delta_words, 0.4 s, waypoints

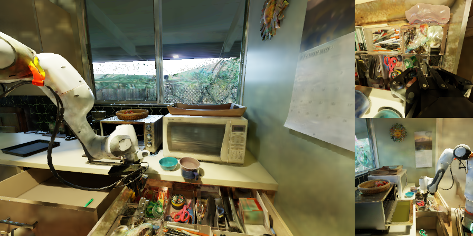R -190 488 577, 19 97 -13, -97 21 16, 20. Camera 689, 0 19 98, 100 0 0

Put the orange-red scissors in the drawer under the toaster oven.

R right 168 down 28 near 3 tipaway 7 ccw 1 tipright 3 open 1
